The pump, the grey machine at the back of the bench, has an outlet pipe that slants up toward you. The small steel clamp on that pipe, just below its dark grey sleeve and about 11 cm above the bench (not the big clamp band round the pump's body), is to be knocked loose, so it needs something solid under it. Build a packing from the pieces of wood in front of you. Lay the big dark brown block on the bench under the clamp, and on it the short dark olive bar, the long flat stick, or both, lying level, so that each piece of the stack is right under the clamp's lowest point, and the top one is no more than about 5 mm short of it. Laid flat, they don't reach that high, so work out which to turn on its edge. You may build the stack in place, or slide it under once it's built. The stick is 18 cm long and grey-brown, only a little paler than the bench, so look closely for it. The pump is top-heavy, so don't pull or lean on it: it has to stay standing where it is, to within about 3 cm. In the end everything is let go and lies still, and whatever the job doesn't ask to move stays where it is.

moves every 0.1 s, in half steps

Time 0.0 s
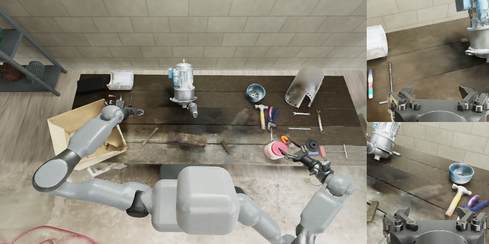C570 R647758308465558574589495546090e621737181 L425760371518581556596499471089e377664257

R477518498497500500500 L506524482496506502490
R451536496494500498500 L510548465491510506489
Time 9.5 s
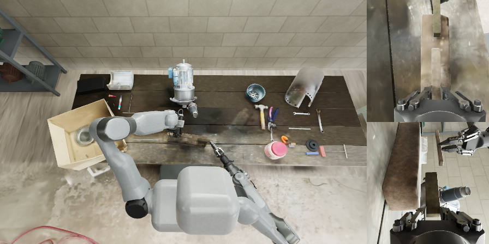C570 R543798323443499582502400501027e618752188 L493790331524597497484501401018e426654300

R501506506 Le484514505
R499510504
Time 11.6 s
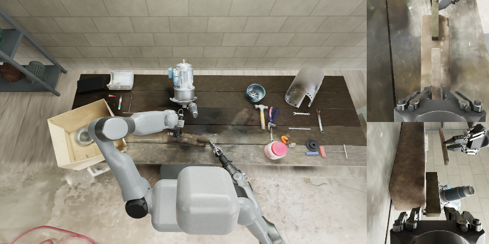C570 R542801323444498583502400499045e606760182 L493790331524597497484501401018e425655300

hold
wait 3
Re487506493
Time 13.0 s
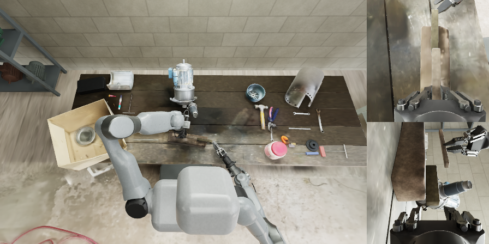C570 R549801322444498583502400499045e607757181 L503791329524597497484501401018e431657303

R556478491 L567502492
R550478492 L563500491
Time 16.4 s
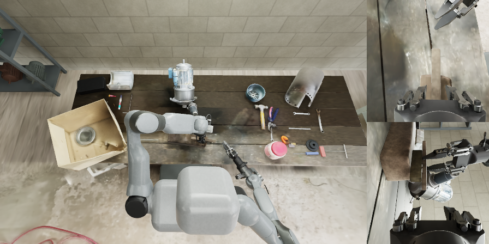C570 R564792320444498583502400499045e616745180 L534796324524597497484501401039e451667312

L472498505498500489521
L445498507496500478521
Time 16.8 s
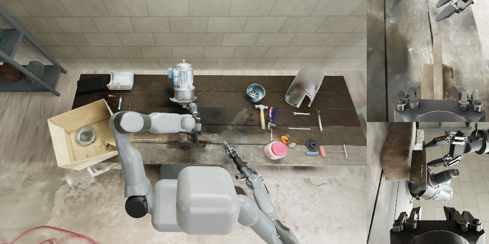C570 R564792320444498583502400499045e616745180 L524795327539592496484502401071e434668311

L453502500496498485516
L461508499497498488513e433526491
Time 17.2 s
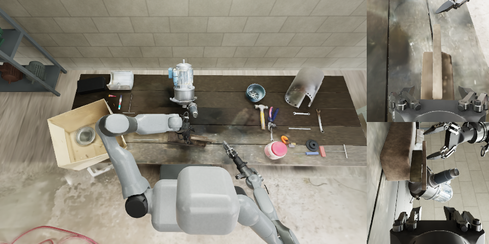C570 R564792320444498583502400499045e616745180 L515797328548587494485501401088e419673309

L473508500497500490500
L480508498497500493500
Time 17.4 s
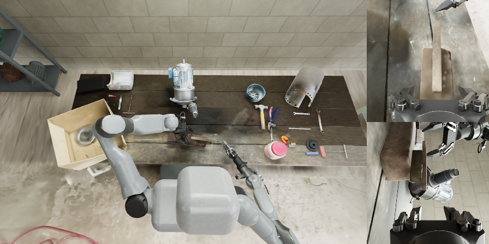C570 R564792320444498583502400499045e616745180 L513797328551586493485501401089e416674308

L480508500499500492500
L478510499497500493500
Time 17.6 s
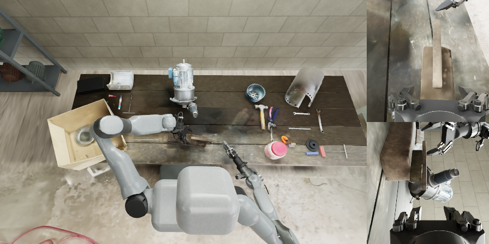C570 R564792320444498583502400499045e616745180 L511798328554584493485501401089e413675308

L482510497498500496500
L487506501499500494500
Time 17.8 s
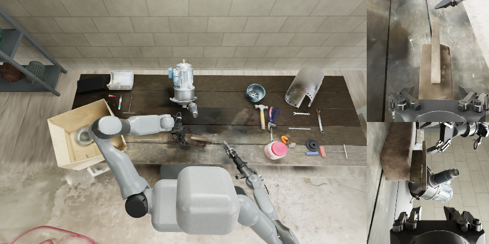C570 R564792320444498583502400499045e616745180 L510799328555583492485501401089e412676307

L486504502
L484506501498500496500
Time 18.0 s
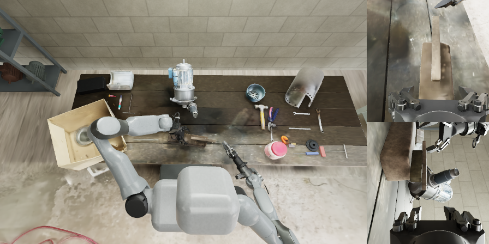C570 R564792320444498583502400499045e616745180 L508799328556582492485501401089e410677306

L486506502499500494500
L490506503
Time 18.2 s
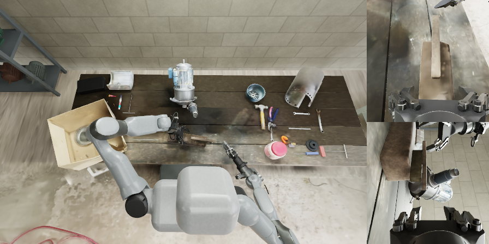C570 R564792320444498583502400499045e616745180 L507800329558581492485501401089e408678306

L496502499
hold
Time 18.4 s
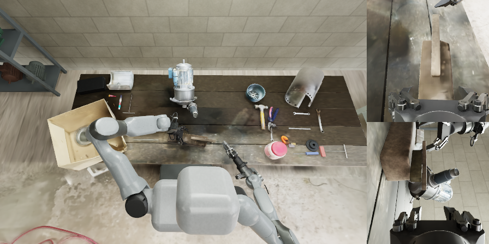C570 R564792320444498583502400499045e616745180 L507800329558581492485500401089e408678306

hold
L504522501
L508542499
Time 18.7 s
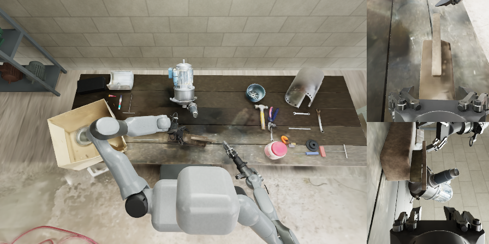C570 R564792320444498583502400499045e616745180 L507802329558581492486501401089e409679307

L508536496
L504530498
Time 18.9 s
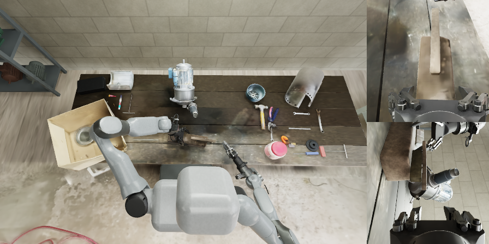C570 R564792320444498583502400499045e616745180 L508806328558581492486501401089e410682309

L504530501
L504532498
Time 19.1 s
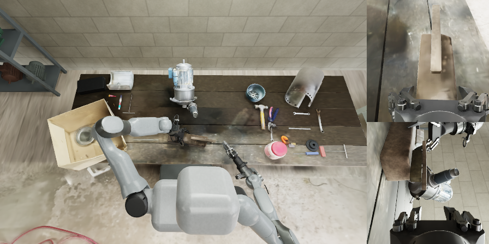C570 R564792320444498583502400499045e616745180 L508809328558581492486501401089e411684310

L503526500
L500520503
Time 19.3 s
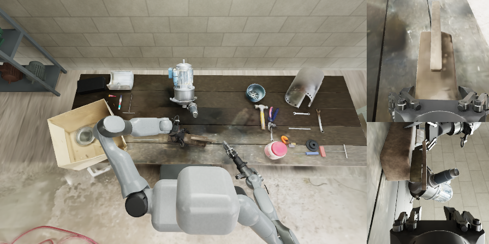C570 R564792320444498583502400499045e616745180 L509811328558581492485501401089e412685311

L499516502
L499510502502500501487
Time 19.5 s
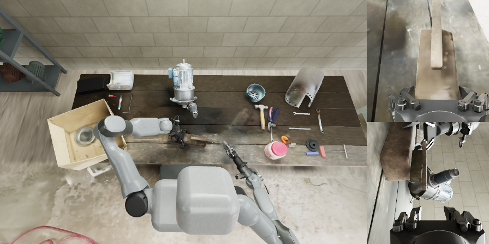C570 R564792320444498583502400499045e616745180 L509813328558581492486501401087e412686311

L500504500502500501487
L501500498500500500491
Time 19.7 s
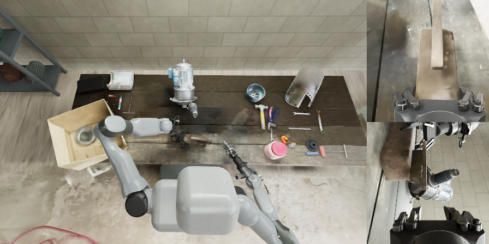C570 R564792320444498583502400499045e616745180 L509813329558581493486501401078e412686311

hold
hold
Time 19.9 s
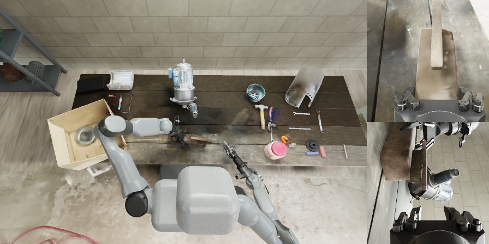C570 R564792320444498583502400499045e616745180 L509813328558581493486501401077e412686311

hold
hold
L498500499500500500481
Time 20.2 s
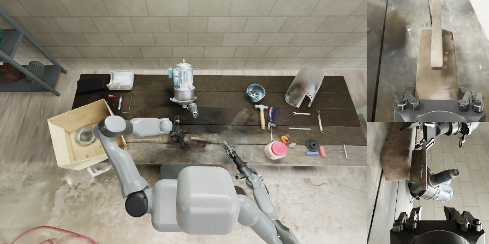C570 R564792320444498583502400499045e616745180 L509813328558581492486501401077e412686311

L498500499500502500481
L500500500500500500483
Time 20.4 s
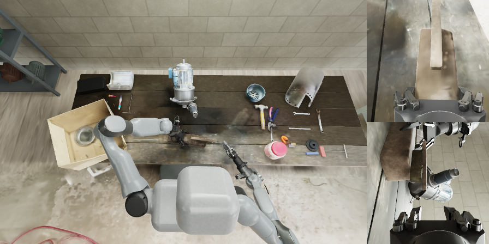C570 R564792320444498583502400499045e616745180 L509813328558581492485501401076e412686311

L500500500500500500483
L500500500500500500483
L499496502
L499492502
L500486500
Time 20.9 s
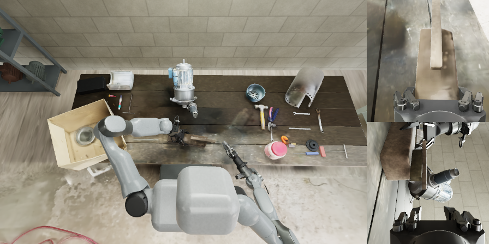C570 R564792320444498583502400499045e616745180 L508813328557582492485501401076e412686311

L502480501
L506480502
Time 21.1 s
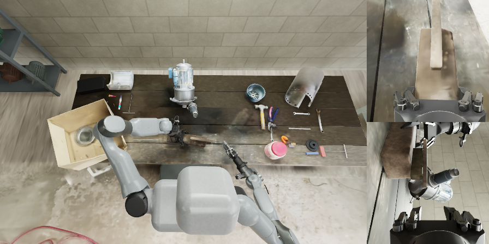C570 R564792320444498583502400499045e616745180 L507812328557582492485500401076e412685311

L508484506
L509488504
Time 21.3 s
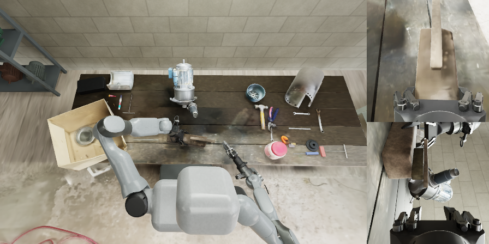C570 R564792320444498583502400499045e616745180 L507812328557582492485500401076e412685310

L509490504
L509490504
L509488504
L508490503
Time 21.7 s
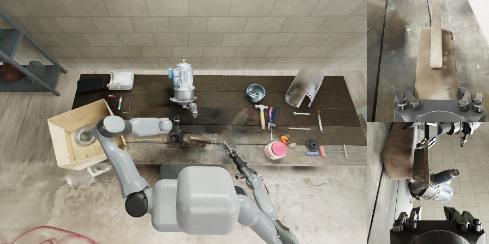C570 R564792320444498583502400499045e616745180 L508811328557582492485501401076e412685310

L506494502
hold
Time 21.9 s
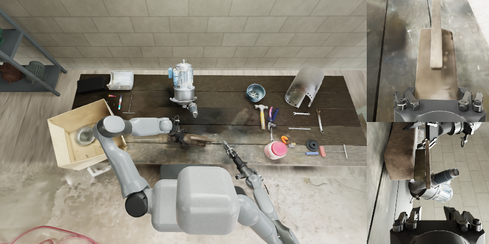C570 R564792320444498583502400499045e616745180 L508810328558581492486501401076e412685310

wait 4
L496498505500498500490
L493498513500496500490
L490498525500492500490
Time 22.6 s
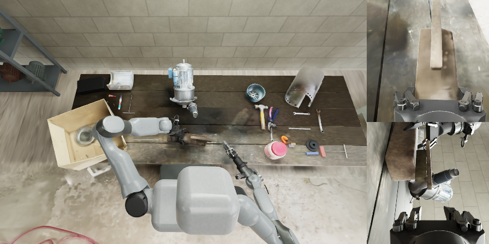C570 R564792320444498583502400499045e616745180 L508810329558581493487501401076e411685310

L485498534500488500490
L480500542500484503490
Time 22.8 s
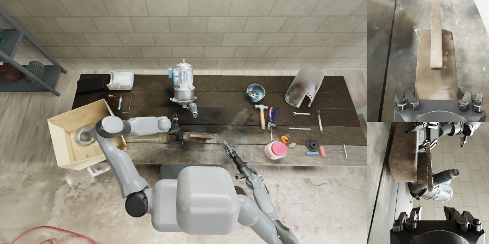C570 R564792320444498583502400499045e616745180 L507810332558581495492500400076e410685310

L477502545500484503490
L478500551502482501490
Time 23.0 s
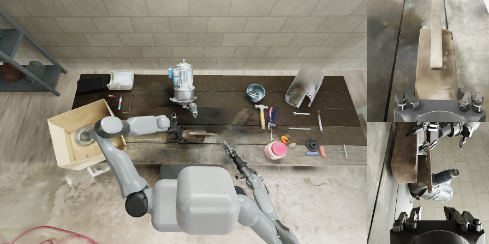C570 R564792320444498583502400499045e616745180 L505810337558581499497500400076e409685309

L477500552502480501490
L478502551502482501490
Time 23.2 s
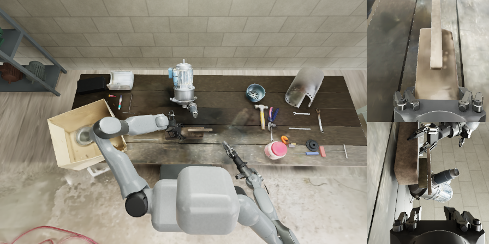C570 R564792320444498583502400499045e616745180 L503810342558581503504501400076e408685308

L479502549500482500490
L478502551500482500490
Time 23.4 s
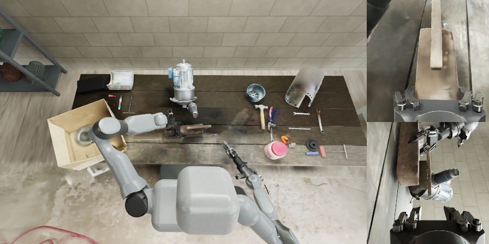C570 R564792320444498583502400499045e616745180 L501810346558581506510500401076e407686308

L477502552502482501490
L480502552500482503490
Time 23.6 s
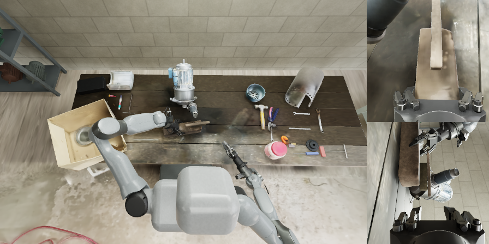C570 R564792320444498583502400499045e616745180 L499810351557581510516500401076e406687308

L483502552499480502490
L484504550502482501490
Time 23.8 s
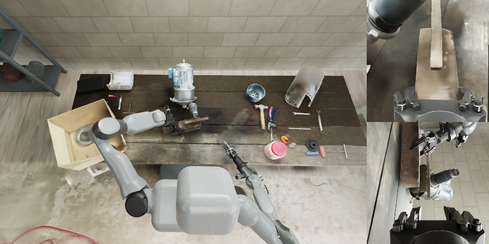C570 R564792320444498583502400499045e616745180 L498810356557581513523500403076e406688308

L484504543502486501490
L487504528500490500490
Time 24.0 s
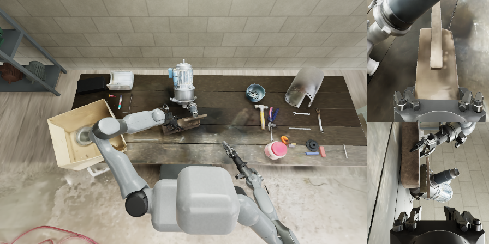C570 R564792320444498583502400499045e616745180 L497810359556581516527500404076e406688308

L491502523500492500490
L492502521502492501490
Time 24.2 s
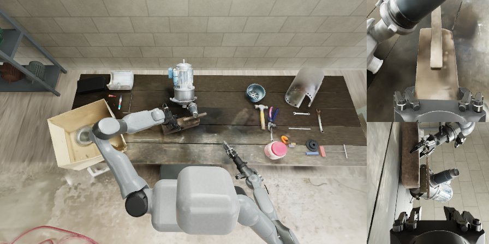C570 R564792320444498583502400499045e616745180 L496810361556581517530500405076e406689308

L491502523502494501490
L493504520500494500490
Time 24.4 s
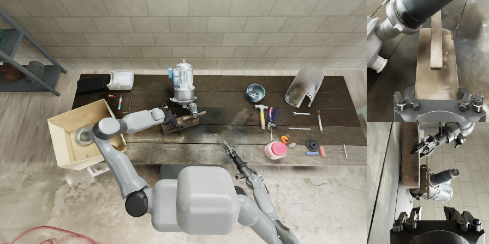C570 R564792320444498583502400499045e616745180 L496811362555581519532500405076e406689308

L493506517499494502490
L495506514
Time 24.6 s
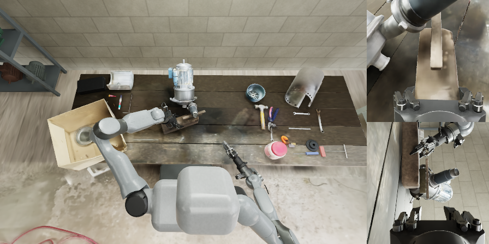C570 R564792320444498583502400499045e616745180 L495811364555581519533500406076e406690309

L497506510
L500506507
